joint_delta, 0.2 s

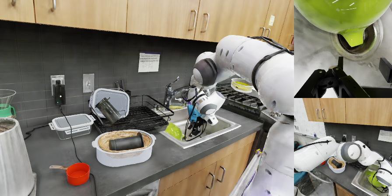R joints -28 76 -28 -74 88 143 32, 503 -549 40, 45 -5 -89, 58 -75 33, 63. Camera 29 532 615, 60 -74 -30, -76 -65 8

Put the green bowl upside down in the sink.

R478468507467562510340507
